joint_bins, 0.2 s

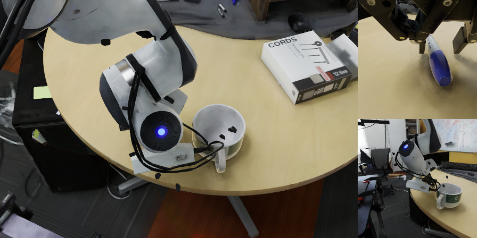R joints -10 39 -1 -127 115 147 -160, 546 -45 20, 53 40 -75, 60 -80 1, 46. Camera 31 -356 814, 55 24 -80, 40 -92 0

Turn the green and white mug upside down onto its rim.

124 111 124 113 121 123 131 134
